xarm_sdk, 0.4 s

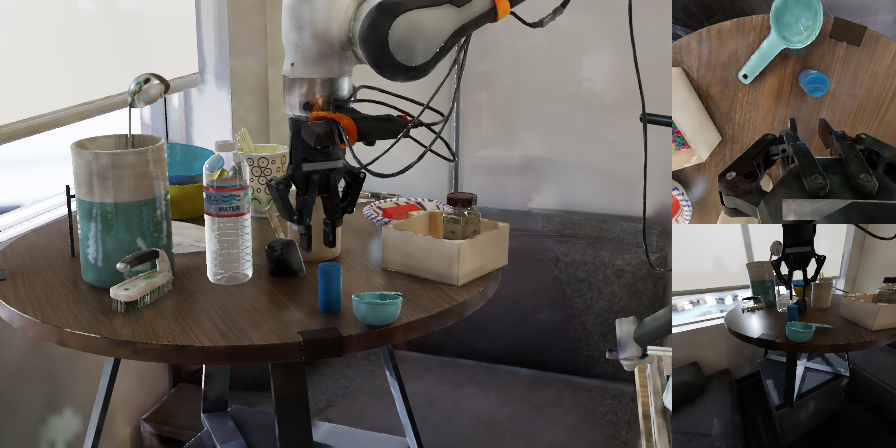R 537 214 80, 1 0 -100, 71 70 1, 33. Camera 215 1449 461, 23 -94 -27, -97 -23 -1
arm.set_servo_cartesian([536.5, 214.1, 80.0, 179.6, 0.2, 134.5])
arm.set_gripper_position(316)

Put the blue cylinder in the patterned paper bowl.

arm.set_servo_cartesian([509.5, 257.8, 105.4, 180.0, -0.3, 134.0])
arm.set_gripper_position(639)
